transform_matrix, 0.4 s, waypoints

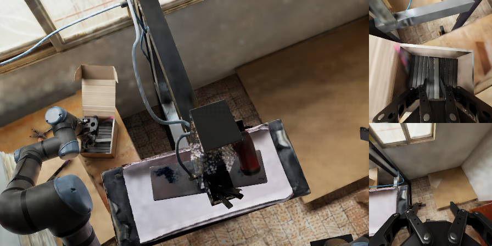R 376 -540 563, 47 -3 -88, -1 -100 2, 88. L 667 392 50, -3 -24 -97, -99 12 1, 41. Camera 145 83 1587, 32 -6 -95, -18 -98 0
right matrix: 0.882 -0.013 0.472 0.376 -0.001 -1.000 -0.025 -0.540 0.472 0.022 -0.881 0.563; gripper: 0.088
left matrix: -0.111 -0.993 -0.032 0.667 -0.965 0.115 -0.237 0.392 0.239 0.005 -0.971 0.050; gripper: 0.041

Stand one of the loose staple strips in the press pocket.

left matrix: -0.112 -0.993 -0.037 0.665 -0.964 0.117 -0.238 0.391 0.240 0.009 -0.971 0.047; gripper: 0.001
